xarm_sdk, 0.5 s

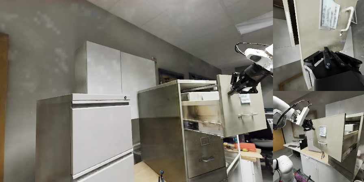R 228 -244 650, 78 -29 -56, -53 18 -83, 0. Camera 70 536 620, 73 -68 10, -68 -73 -5
arm.set_servo_cartesian([227.5, -243.6, 650.1, -124.1, -0.7, -109.9])
arm.set_gripper_position(0)

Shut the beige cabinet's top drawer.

arm.set_servo_cartesian([347.9, -289.4, 641.7, -118.3, 0.0, -110.0])
